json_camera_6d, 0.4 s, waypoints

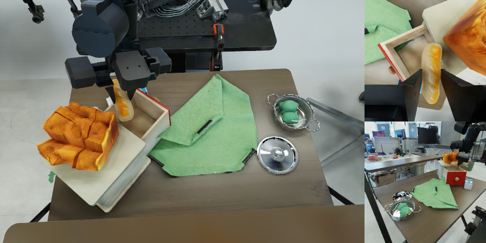R -124 -53 503, -14 71 69, -87 25 -43, 26. Camera 563, 0 -45 -89
{"arm": {"position": [-0.124, -0.053, 0.503], "rotation": [0.478, 0.655, -0.585, -0.867, 0.245, -0.434], "gripper": 0.026}}

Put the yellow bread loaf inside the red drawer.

{"arm": {"position": [-0.101, -0.042, 0.492], "rotation": [0.393, 0.680, -0.618, -0.897, 0.138, -0.419], "gripper": 0.016}}
